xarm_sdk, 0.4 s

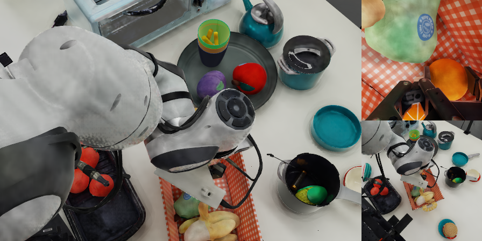R 513 15 28, -11 21 -97, -39 89 23, 50. Camera 280 -258 960, 28 35 -89, 78 -63 0
arm.set_servo_cartesian([513.4, 14.5, 27.6, 166.4, -1.1, -156.1])
arm.set_gripper_position(480)

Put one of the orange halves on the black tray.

arm.set_servo_cartesian([517.5, 3.1, 95.6, 166.4, -1.1, -155.9])
arm.set_gripper_position(95)
